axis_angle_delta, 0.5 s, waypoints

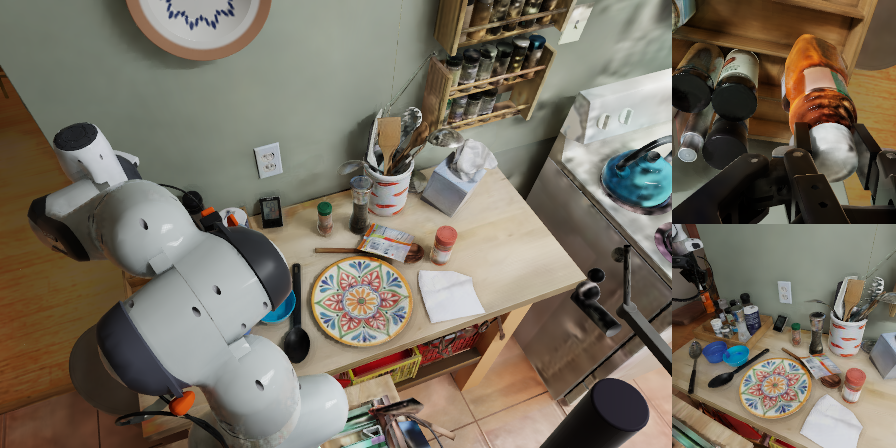R 521 227 262, 18 8 -98, -23 97 3, 30. Camera -236 -39 1126, 59 -18 -79, -29 -96 0

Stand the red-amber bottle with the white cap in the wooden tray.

position: -0.3 3.8 -6.5; rotation: -0.88 -0.45 0.15 1.9; gripper: 1.5
